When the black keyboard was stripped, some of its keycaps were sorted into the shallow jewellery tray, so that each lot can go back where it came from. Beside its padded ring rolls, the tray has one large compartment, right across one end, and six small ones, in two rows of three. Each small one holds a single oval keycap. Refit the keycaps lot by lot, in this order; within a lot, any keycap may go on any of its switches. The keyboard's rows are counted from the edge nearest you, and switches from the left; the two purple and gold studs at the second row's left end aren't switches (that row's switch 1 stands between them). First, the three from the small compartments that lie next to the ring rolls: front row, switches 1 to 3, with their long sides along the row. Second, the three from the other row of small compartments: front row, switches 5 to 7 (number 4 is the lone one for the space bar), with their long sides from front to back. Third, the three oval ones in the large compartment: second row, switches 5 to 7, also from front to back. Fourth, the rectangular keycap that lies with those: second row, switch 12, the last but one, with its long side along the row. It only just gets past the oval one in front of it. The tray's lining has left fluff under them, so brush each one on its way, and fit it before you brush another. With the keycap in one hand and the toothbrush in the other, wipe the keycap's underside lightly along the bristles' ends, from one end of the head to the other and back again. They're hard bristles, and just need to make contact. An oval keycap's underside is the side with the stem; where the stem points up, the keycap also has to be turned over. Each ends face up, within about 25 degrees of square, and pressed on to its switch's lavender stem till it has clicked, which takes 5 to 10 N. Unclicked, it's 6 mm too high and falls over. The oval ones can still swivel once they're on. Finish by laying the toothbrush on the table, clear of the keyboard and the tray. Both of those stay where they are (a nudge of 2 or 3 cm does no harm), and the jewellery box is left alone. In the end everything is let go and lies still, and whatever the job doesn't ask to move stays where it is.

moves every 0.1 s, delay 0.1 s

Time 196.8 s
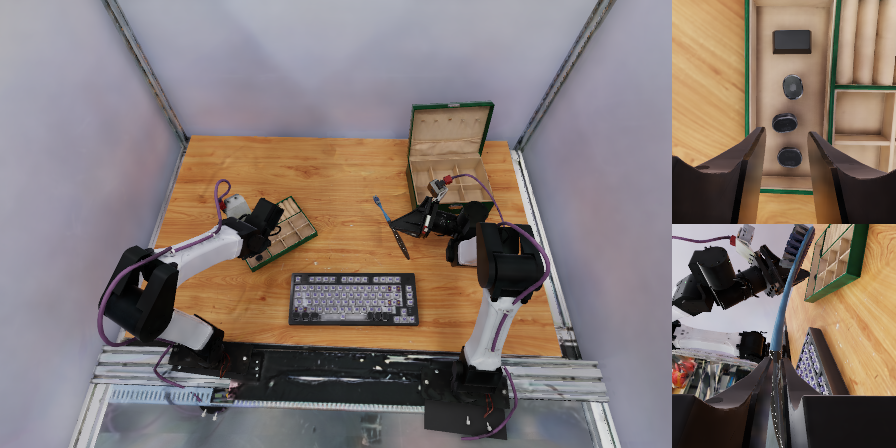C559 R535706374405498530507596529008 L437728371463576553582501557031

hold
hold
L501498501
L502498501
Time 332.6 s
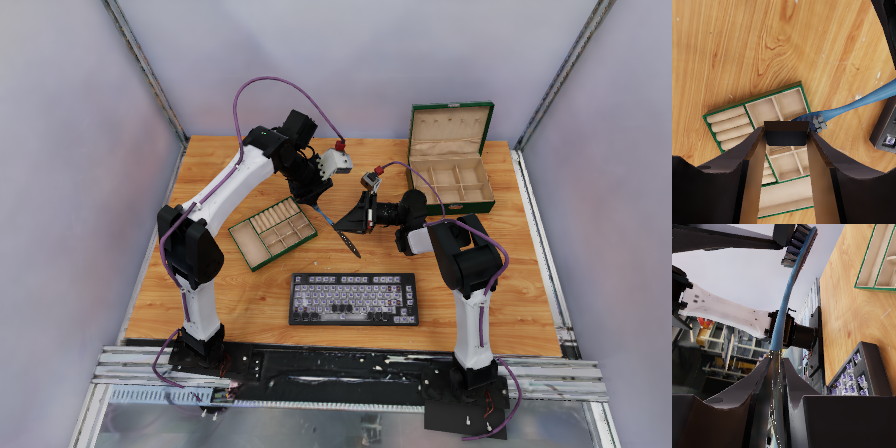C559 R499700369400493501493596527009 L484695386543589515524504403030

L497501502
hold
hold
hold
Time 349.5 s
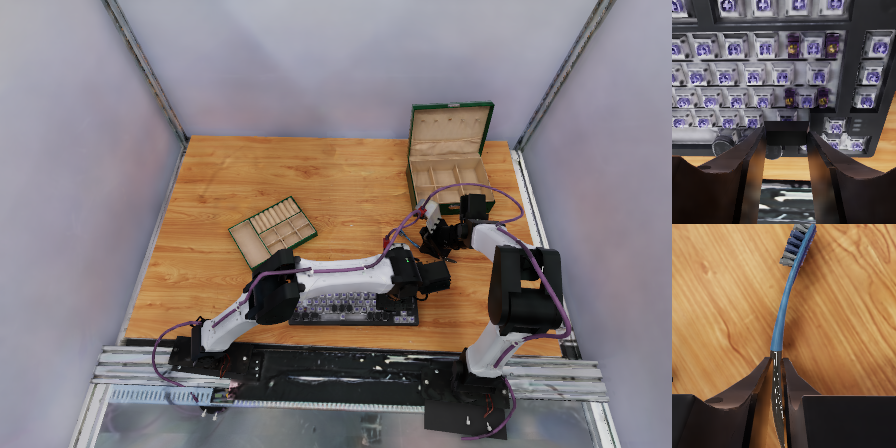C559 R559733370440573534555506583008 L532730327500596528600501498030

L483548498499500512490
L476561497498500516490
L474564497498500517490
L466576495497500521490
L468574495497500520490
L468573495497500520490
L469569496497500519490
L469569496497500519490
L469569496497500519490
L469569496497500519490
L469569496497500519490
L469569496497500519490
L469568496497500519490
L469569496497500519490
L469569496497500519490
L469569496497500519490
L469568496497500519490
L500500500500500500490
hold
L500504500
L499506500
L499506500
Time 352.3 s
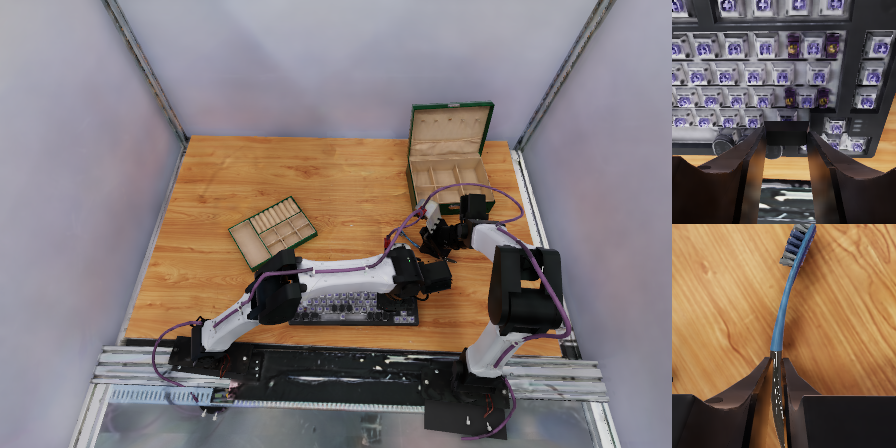C559 R559733370440573534555506583009 L532730327499596528600502498030

L499503502
L499503502
L499503502
L499503502
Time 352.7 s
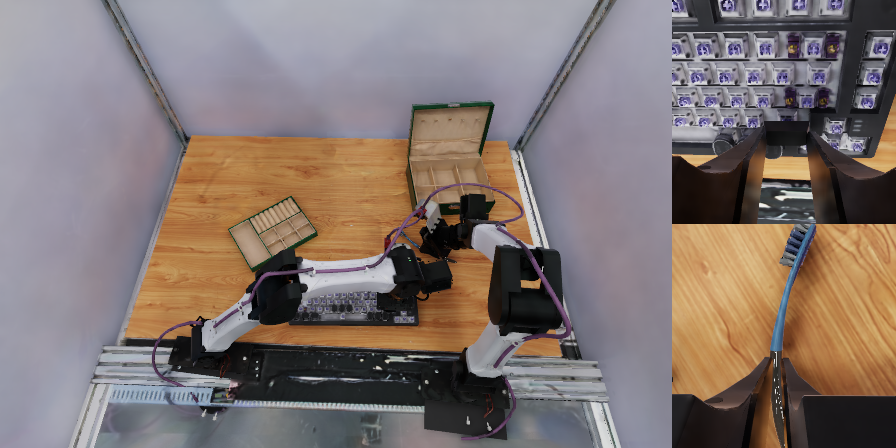C559 R559733370440573534555506583009 L532730327498596527600502498030

L499503502
L499503502
L499503502
L499503502
L499503502
L499503502
L499503502
L499503502
L499503501
L499503501
L500501502
L500499503501500499490
L500498503
L500497503
L500497503
L500497503
L501497503
L501497503
L500497503
L501497503
L500497503
L501497503
L500497503
L501497503
L501497503
L501497503
L501497503
L500495503
L500492503
L501490503
L501487503
L501488503
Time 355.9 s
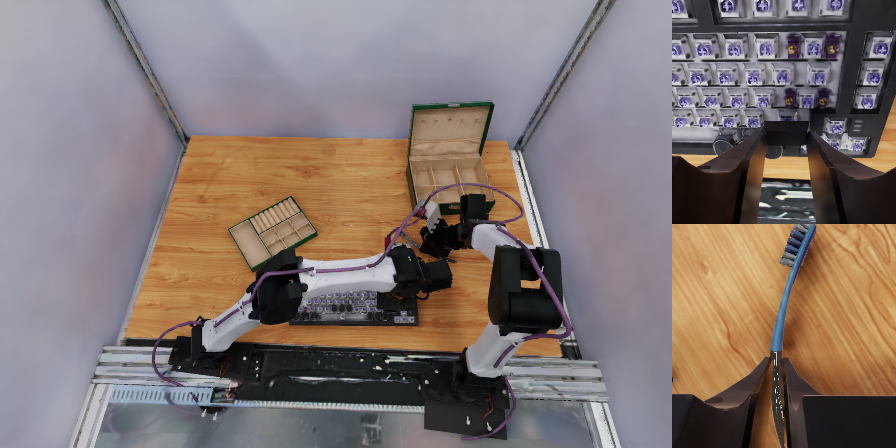C559 R559733370440573534555506583008 L532730327498596527600503497030

L500488503
L500488503
L500488503
L500488503
L500488503
L501488503
L501488503
L502489503502500497490
L502489503502500497490
L502489503502500497490
L501490503
L501490503
L501490503
L501491502
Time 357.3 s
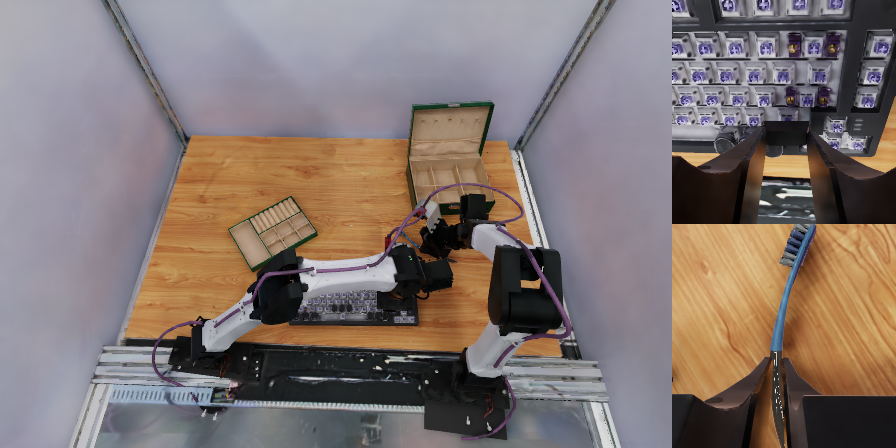C559 R559733370440573534555506583008 L532729327498596527600503498030

L501496500
L501503493
L502507489497502501490
L502507489497502501490
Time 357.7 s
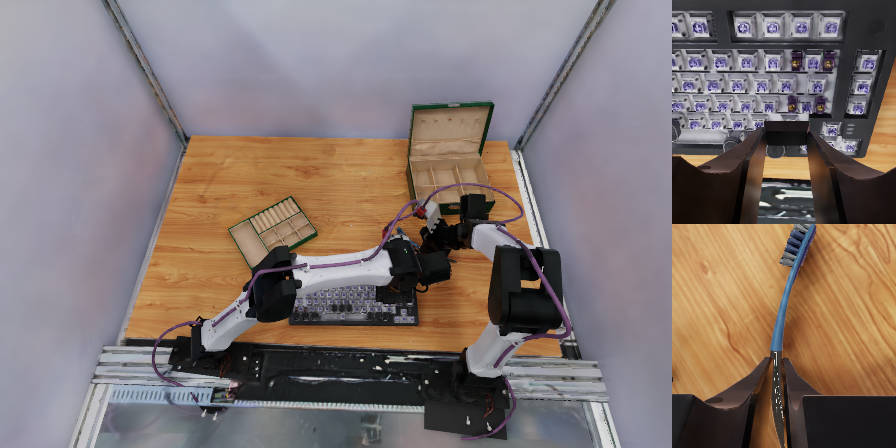C559 R559733370440573534555506583008 L532725331500595530600501499030

L502508488497504501490
L502509486496505500490
L503509486496506499490
L503510485496507499490
L504506485496508497490
L506502486496507496490
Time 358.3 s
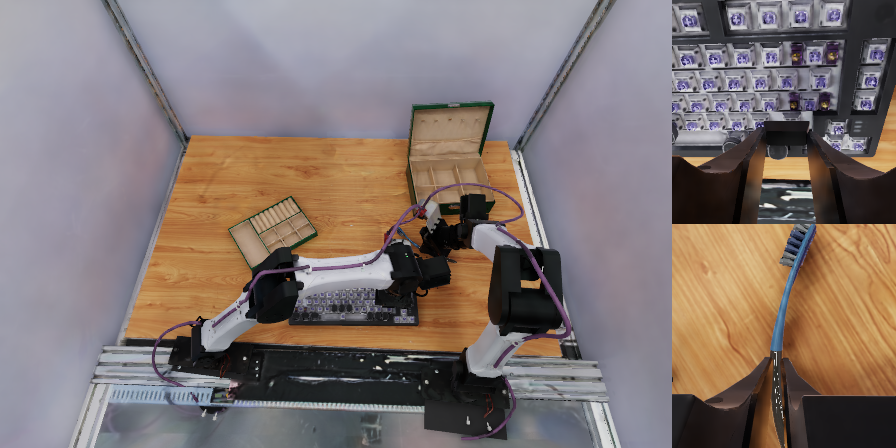C559 R559733370440573534555506583008 L532728329500596529600502495030

L504501486496505497490
L504501487496504498490
L503502489496503499490
L502502491497502499490
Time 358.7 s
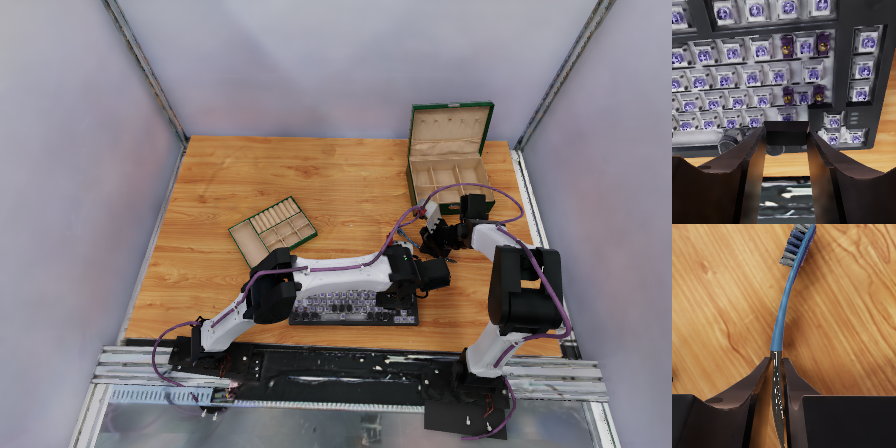C559 R559733370440573534555506583008 L532728328503596528600500491030

L502502492497501499490
L501501494
L501500495
L501499498
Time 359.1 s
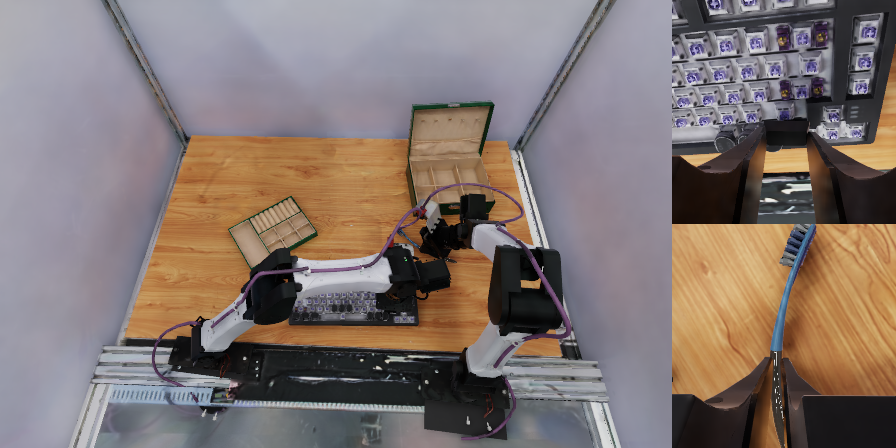C559 R559733370440573534555506583008 L533728326503596526599499490030

L500499498
L499500498
hold
hold
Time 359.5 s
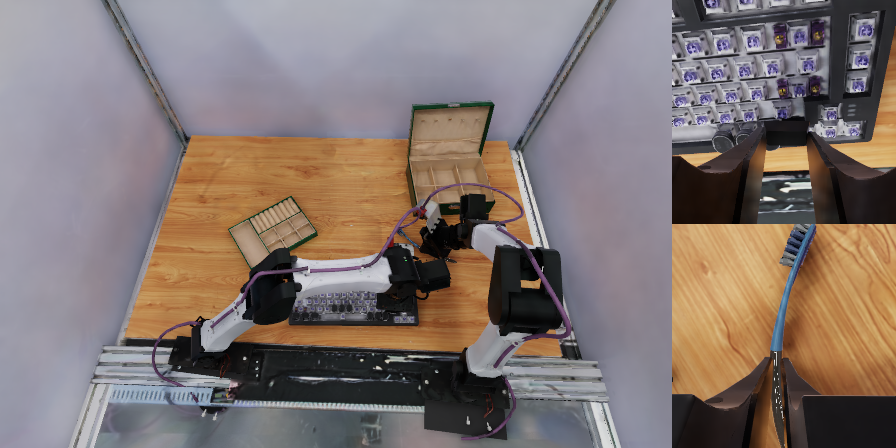C559 R559733370440573534555506583008 L533728326504596526599499490030

hold
hold
hold
hold
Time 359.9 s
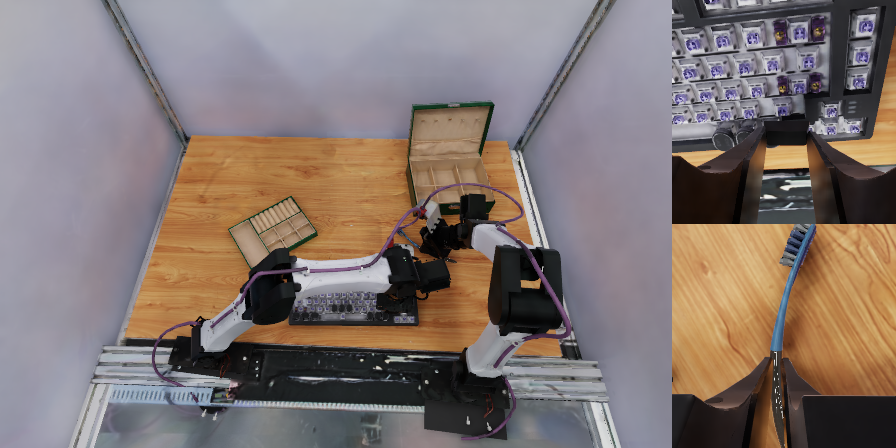C559 R559733370440573534555506583008 L533728325504597525599498489030

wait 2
L500499503501500500490
L499498505502499500490
L499496507503499499490
L499494509504499499490
L499495509504499499490
L500495509504499499490
L500495509504499499490
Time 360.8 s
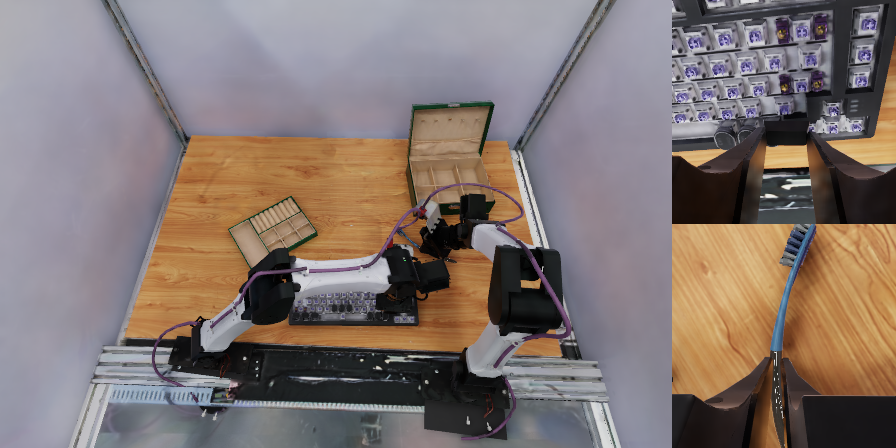C559 R559733370440573534555506583008 L533728325504597525599498489030

L501495509504499499490
L501495509504499499490
L501495509504499499490
L501495508503499499490
L501495506503499499490
L501496504
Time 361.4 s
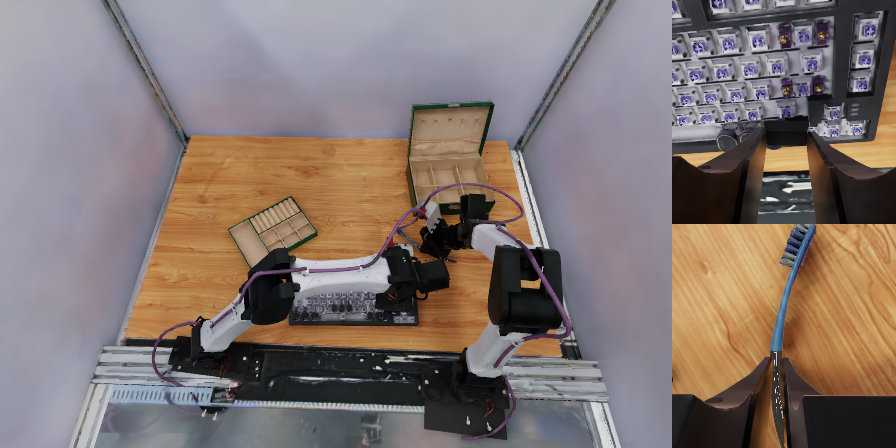C559 R559733370440573534555506583008 L532727326504596527599499490030

L502497502
L502498501
hold
hold
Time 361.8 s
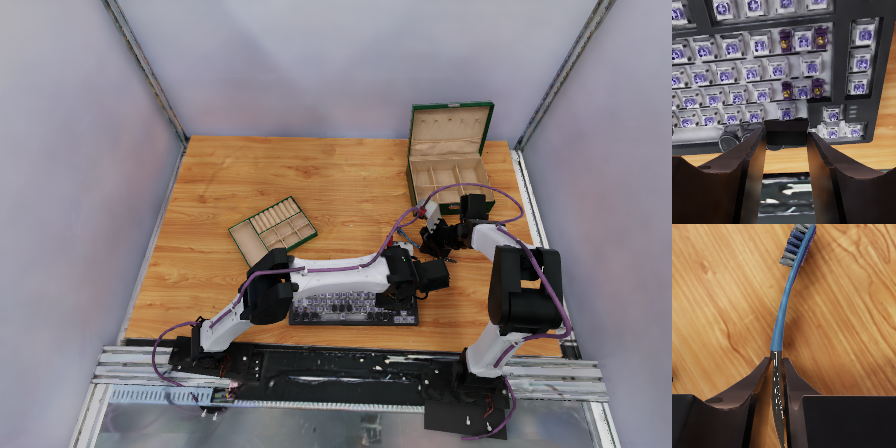C559 R559733370440573534555506583008 L532727327504596529599499490030

hold
L501504501
L500510502
L501514502
L499518500
L494525499498500504490
L491532499498500506490
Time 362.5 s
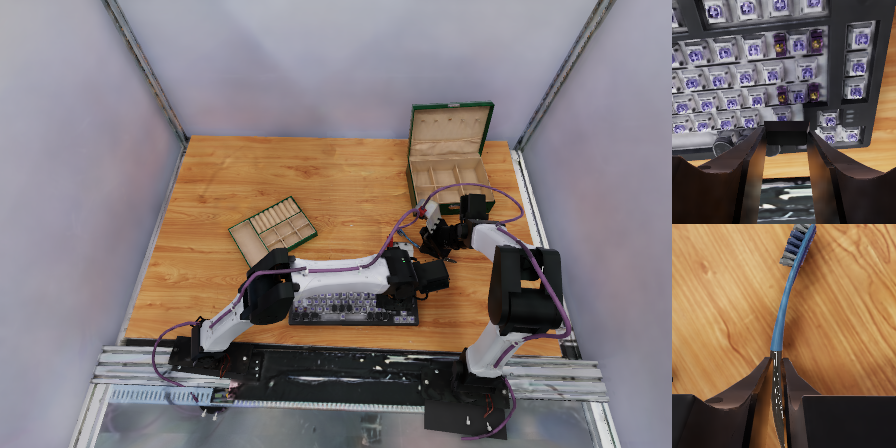C559 R559733370440573534555506583008 L533728327505595529599498490030

L488539499498500509490
L483550498497500512490
L478559497496500515490
L473567496496500518490
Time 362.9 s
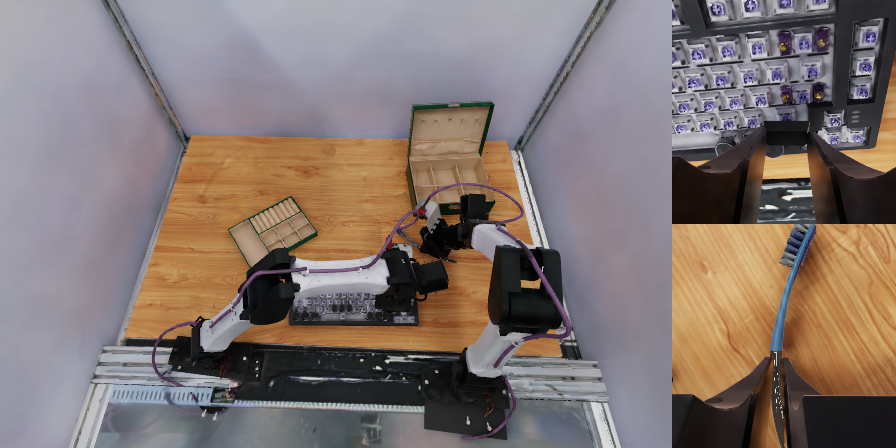C559 R559733370440573534555506583008 L532729327505596529599498490030

L473567496496500518490
L473566496496500518490
L473566496496500518490
L473566496496500518490
L473566496496500518490
L473566496496500518490
L473566496496500518490
L473566496496500518490
L473566496496500518490
L473566496496500518490
L473566496496500518490
L473566496496500517490
L473566496496500518490
L500500500500500500490
hold
L499503500
L499504500
L499507500
L499509500
L498512500
L498515501499500503490
L498515501
L498514501
L498514501
L498514501
L498514501
L498514501
L499514501
L499514500
L499513500
L499513501
L499513500
L499513500
L499513500
L499513500
L499513500
L498513500
L499513500
L498515501499498503490
L498516501499496504490
L498516501499494504490
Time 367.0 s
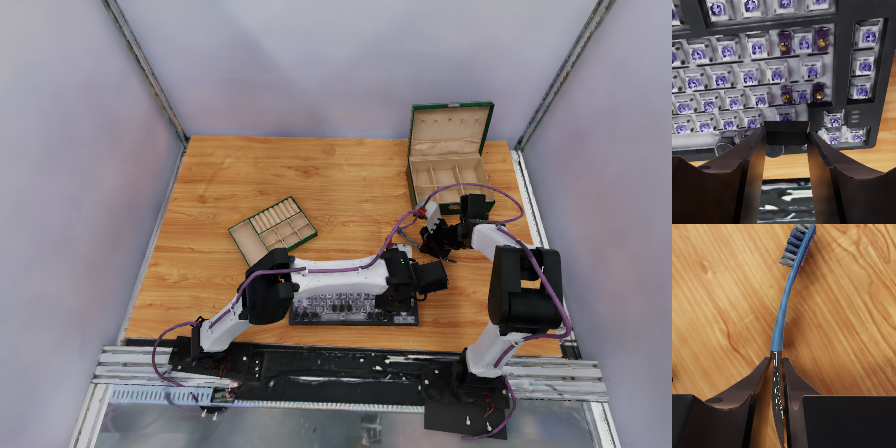C559 R559733370440573534555506583008 L532729327505596529599498490030

L497516501499492503490
L497516501499491502490
L497516501499491502490
L497516501499493502490
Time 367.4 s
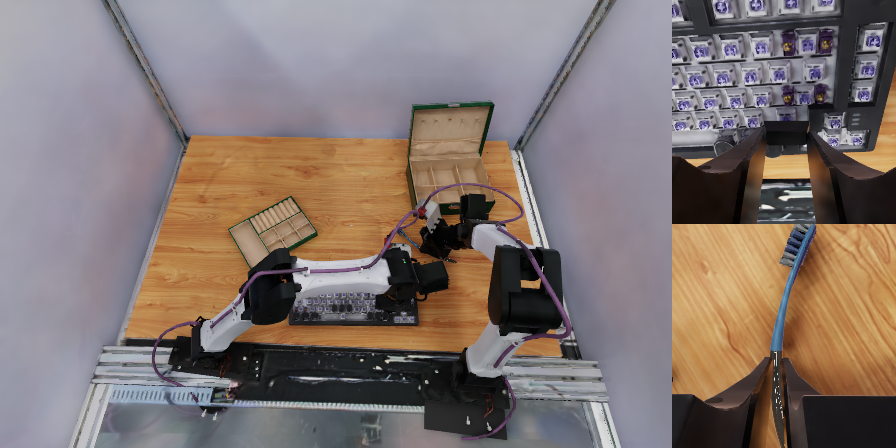C559 R559733370440573534555506583008 L532729327503596529600499494030

L497513500500495502490
L498513500500496502490
L498513500500496502490
L497513500500496502490
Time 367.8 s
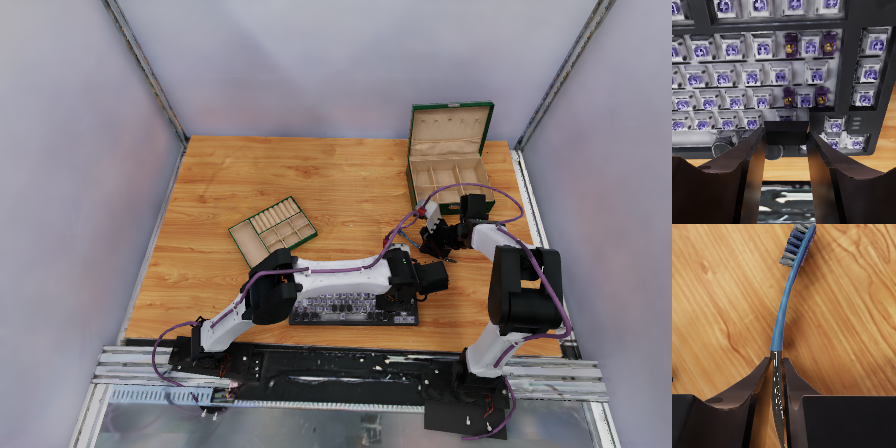C559 R559733370440573534555506583008 L532730327503596529600499496030

L497513501500496502490
L498513500500496502490
L498513500500497502490
L498513500500497502490
L498513500500497502490
L498513500500497502490
L497513500500497502490
L498513500500497502490
L498512503500497502490
L499510505501498501490
L492524505500498505490
L486537505499497509490
L480549505499497513490
L472561505499497517490
L464573506498497522490
L464572506498497521490
L466569506498497520490
L467565506499497519490
L467565506499497519490
L467565506499497519490
L467565506499497519490
L467565506499496519490
L467565506499497519490
L467565506499497519490
L467565506499497519490
L467565506499497519490
L467565506499496519490
L467565506499497519490
L500500500500500500490
hold
L500504500
L499506500
L499506500
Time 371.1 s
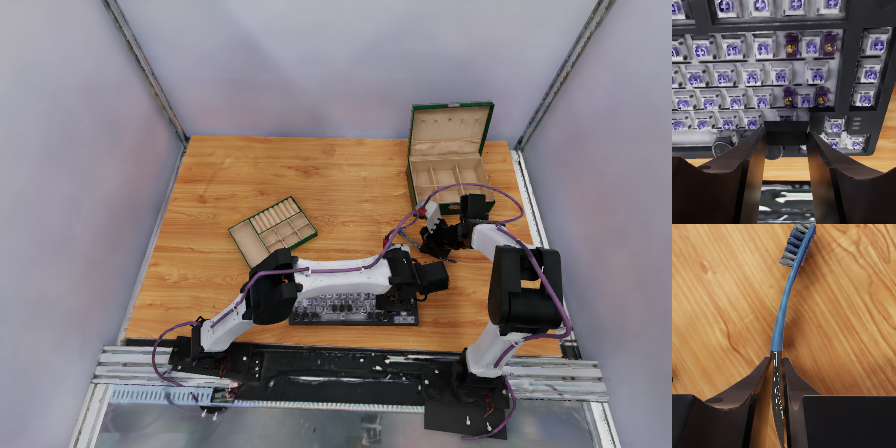C559 R559733370440573534555506583008 L532730327502596529600499496030

L499506500
L499506500
L494520500499499505490
L488534500499498509490
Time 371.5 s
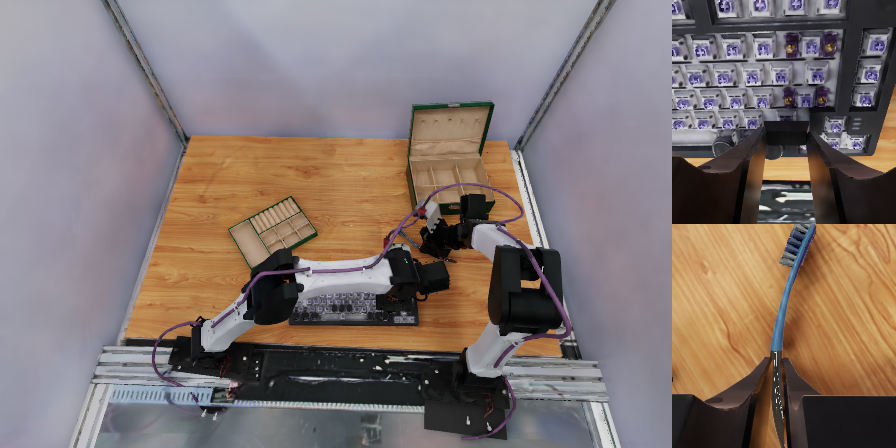C559 R559733370440573534555506583008 L532730327501596529600500496030

L486540500498498510490
L481551500498497514490
L475562499497497519490
L476562499497496519490
L478560500498496518490
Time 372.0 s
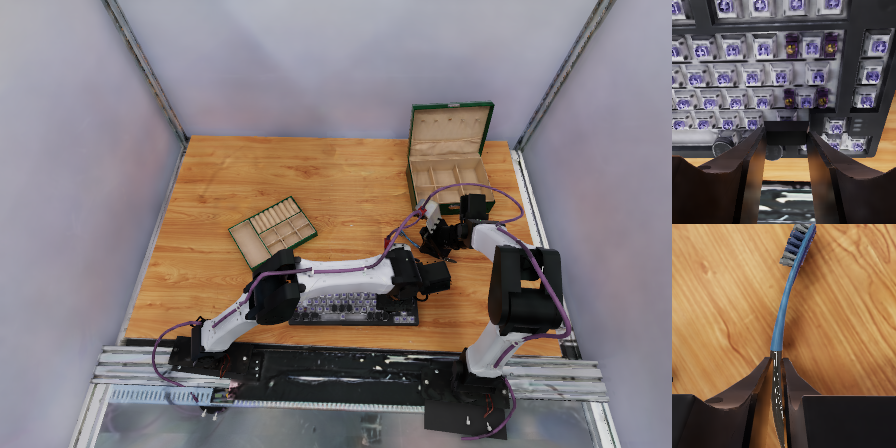C559 R559733370440573534555506583008 L532730327500596528600501496030

L477556500497495515490
L475556500497494513490
L475555500496495511490
L472559500496496511490
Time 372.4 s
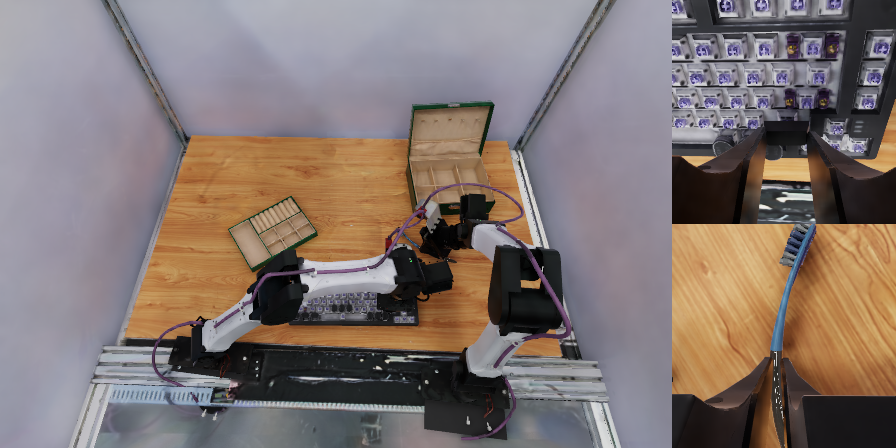C559 R559733370440573534555506583008 L532730327498596528600503497030

L472560500496498512490
L471559499496500513490
L473559499497501516490
L475557498499501518490
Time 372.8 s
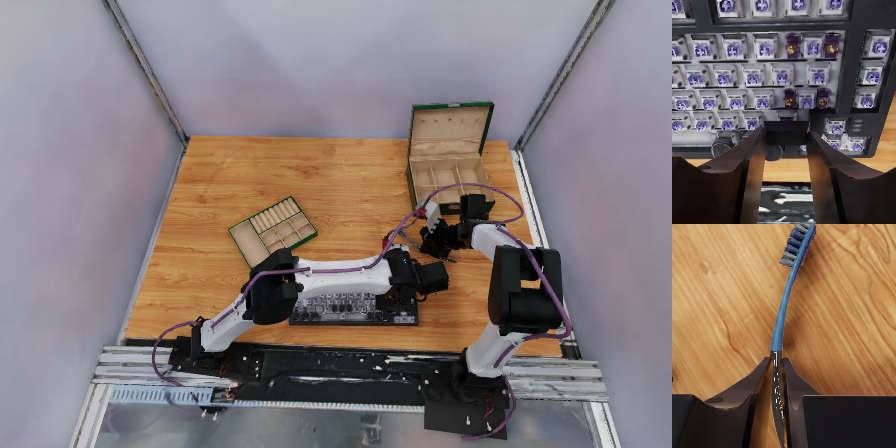C559 R559733370440573534555506583008 L532730327502596529600499497030

L477557499499499519490
L478555499499498519490
L476555499497497517490
L474555500496496515490
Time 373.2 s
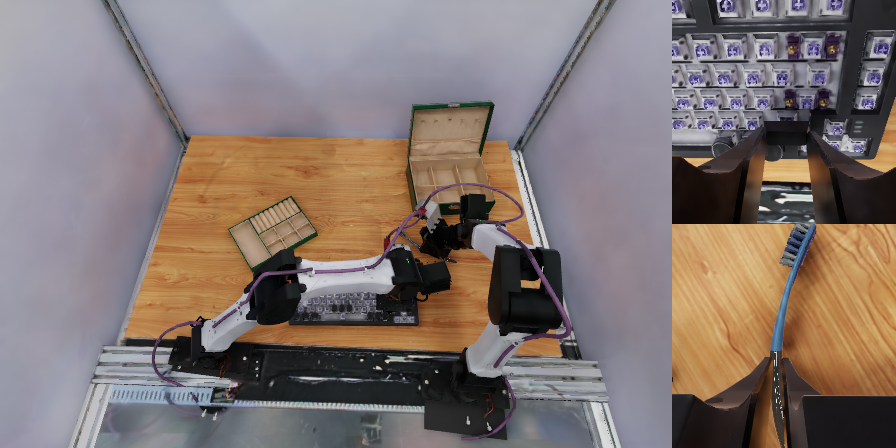C559 R559733370440573534555506583008 L532731327499596528600502498030

L500500500500500500490
L500500500
hold
L499502500
R500503500 L499501500500500501514
R500505500 L499499500500500501507
R500508500 L499497500500500501507
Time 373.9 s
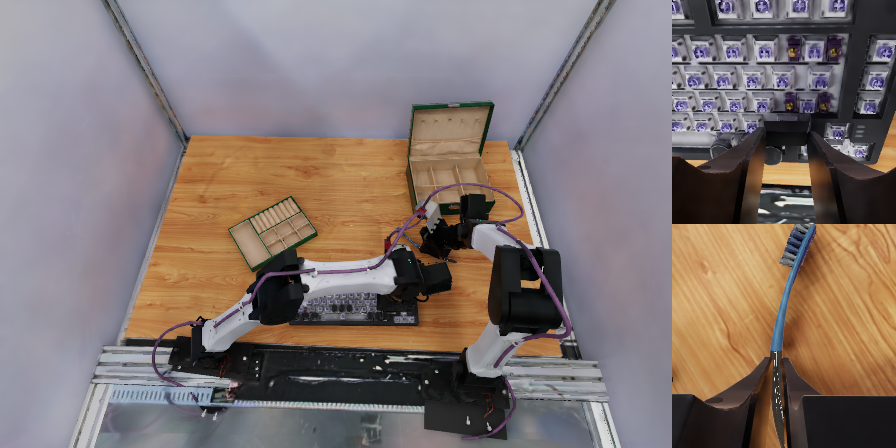C559 R559733370440573534555506583008 L532732327498596528600503498035

R500511500 L499490500
R500511499 L499482500501500498500
R500508498 L500475501501500495500
R500506498500500500527 L500467501501500493500
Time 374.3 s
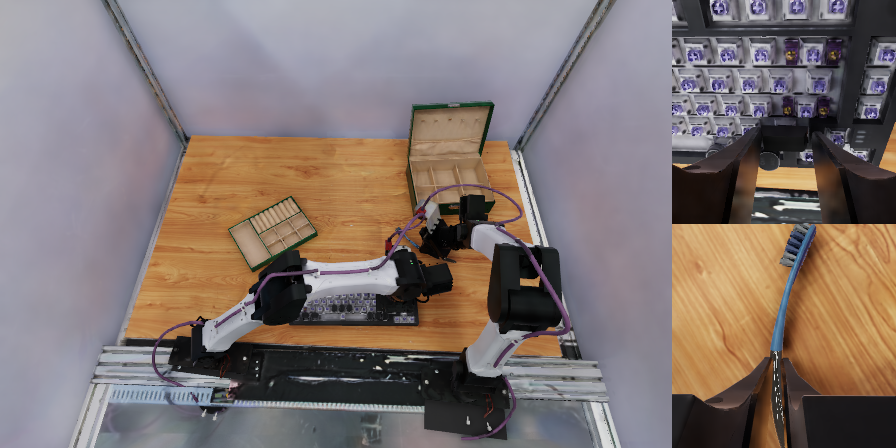C559 R559734371440572534555506583008 L533733327497596528600504498037

R500506498500500500527 L499460502502500492500
R500494498499500500524 L496453504502500491500
R500481498 L493447506502500490500
R503470497 L487446509502500492500
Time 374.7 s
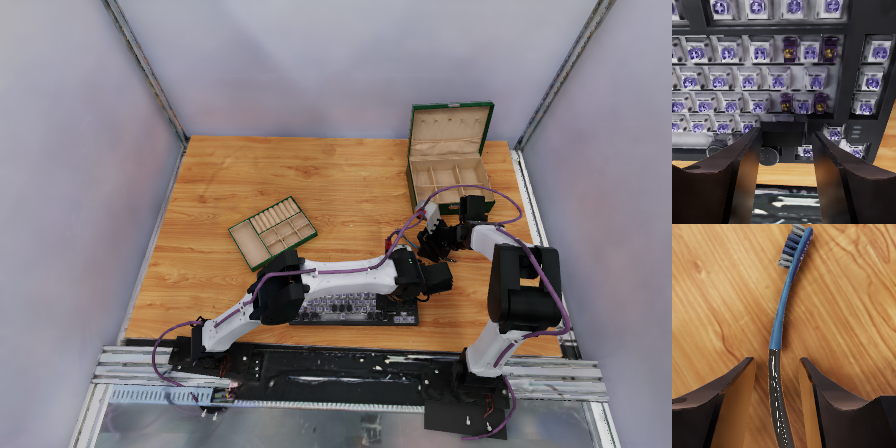C559 R559734370440572534555506583034 L533730327499596528600501498037

R506458500 L482449511501500494500
R513452501 L476455511500500498500
R519453499 L470461510500501501500
R524461494 L466463508499501503500
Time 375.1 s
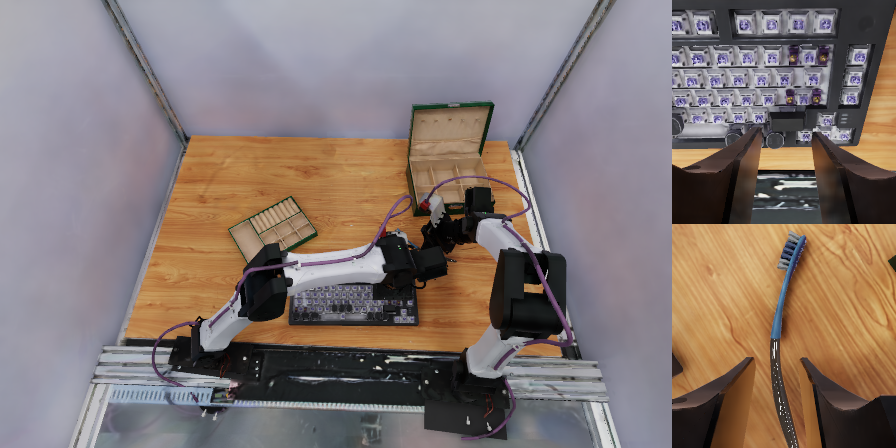C559 R561726371441573534556507583034 L531721332504595530600496499037

R523467490 L466463507499502503500
R515475490500497501500 L471465504
R505480492501497501500 L472466503499502502500
R498485494502496501500 L472468502
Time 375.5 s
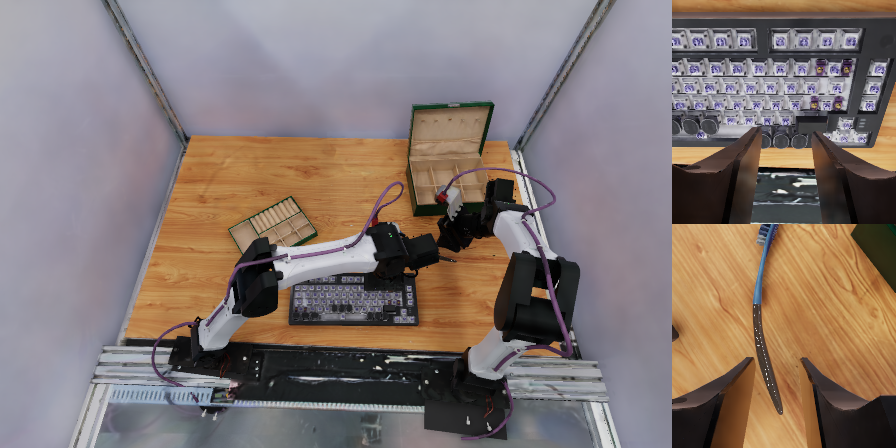C559 R570719370442574535558507581034 L525717335501596530600499499037

R496485497503496501500 L472469501499501502500
R496485499503497501500 L476471500
R496485500503498501500 L478470499499501501500
R497485501504498501500 L480472498
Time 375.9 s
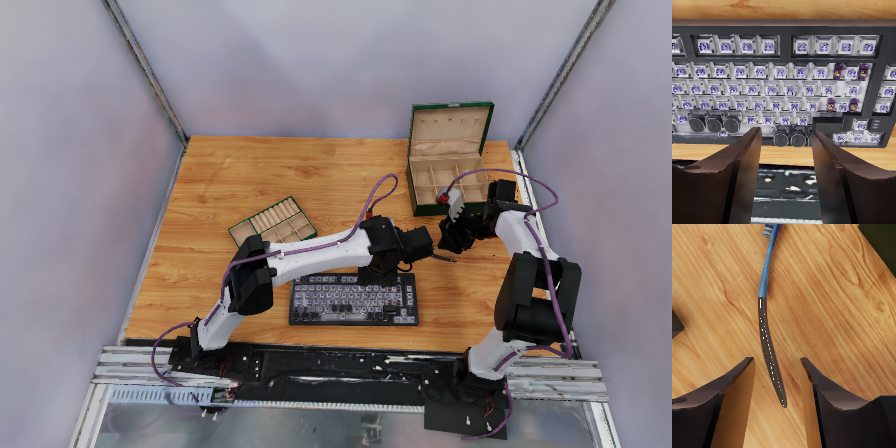C559 R570719369442574533557508582034 L522715337498596529600502499037

R497486501504498501500 L480471499
R498490501503498501500 L481470500499501499500
R499496501 L480468500
L481468500499501499500
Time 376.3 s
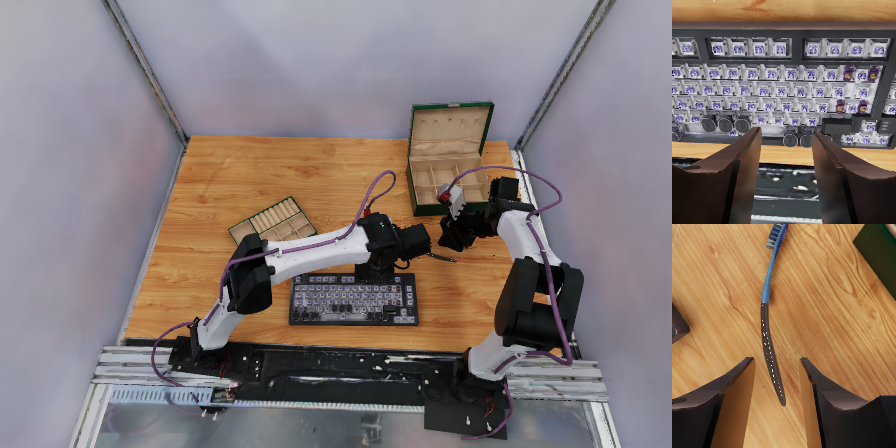C559 R569715369440572535555506583034 L519714338497596529600504499037

R500503499 L483471498
R500504499 L486473496
R500504500 L489473495
R501503500 L490473495
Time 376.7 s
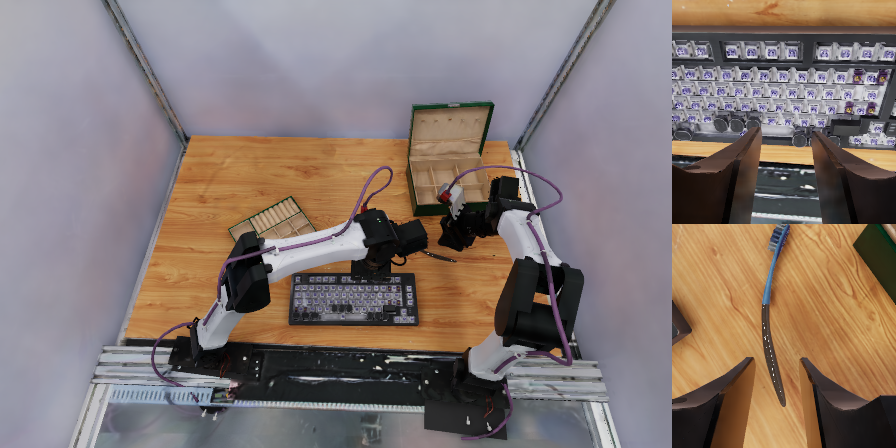C559 R569715369440572535555506583034 L517713339495596528600506499037

R500503500 L490473495500501497500
R500503500 L491473495500501497500
R500503500 L492475496500501496500
R501503500 L495480497500500497500
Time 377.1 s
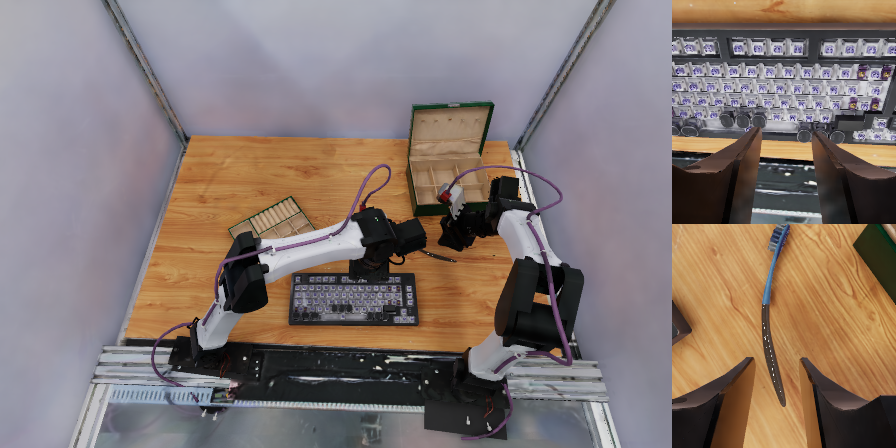C559 R569715369440572535555506583034 L516710338495596528600505498037

R501503500 L498489497
R500503500 L500499498
R500502500 L501506499
L501506499
